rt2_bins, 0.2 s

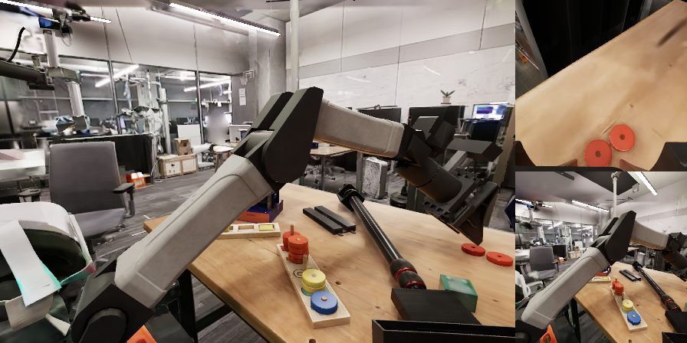R 600 -218 40, 58 -55 -60, -68 -73 2, 48. Camera -11 -314 276, 63 75 -21, 76 -64 -3

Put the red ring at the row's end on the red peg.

0 130 126 123 128 128 128 73
